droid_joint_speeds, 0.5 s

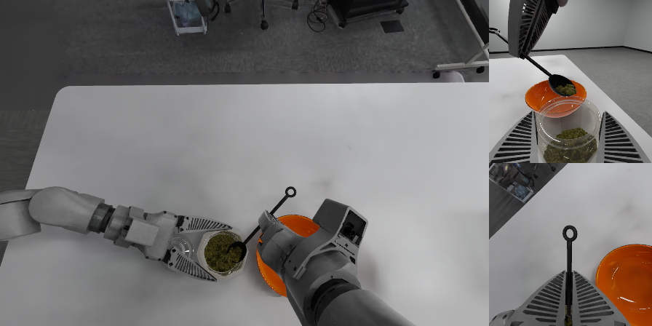R joints -12 -40 -51 -96 115 -61 -41, 469 -3 221, 13 48 -87, 32 -85 -42, 7. L joints 80 24 12 -93 -1 -15 -34, 345 11 133, 54 -76 -37, -82 -58 0, 104. Camera 396 -17 705, 21 27 -94, 78 -63 0

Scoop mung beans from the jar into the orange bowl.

[0.11, -0.05, -0.08, 0.15, 0.02, 0.03, 0.10, 0.99, 0.00, 0.00, 0.00, 0.00, 0.00, 0.00, 0.00, 0.17]
